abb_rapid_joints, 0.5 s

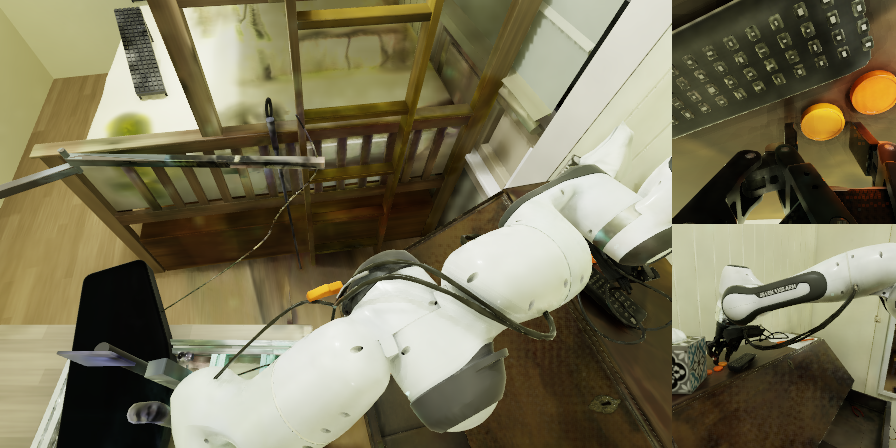R joints 29 45 -5 -59 -4 124 20, 769 352 274, 32 4 -95, -16 99 -1, 44. Camera 154 9 950, 0 56 -83, 100 0 0
MoveAbsJ [29.3,45.5,-5.4,-59.0,-3.5,123.8,19.8], vmax, fine, tool0;
g_MoveTo 43.5;

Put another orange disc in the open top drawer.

MoveAbsJ [29.6,44.3,-5.6,-62.0,-3.8,126.5,20.5], vmax, fine, tool0;
g_MoveTo 44.1;
